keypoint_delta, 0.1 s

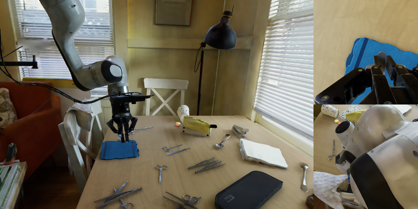R -122 363 747, 17 94 -31, -86 -1 -51, 12. Camera 432, 1 27 96, 100 -3 0

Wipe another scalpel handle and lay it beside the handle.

R491488513492494477511495493
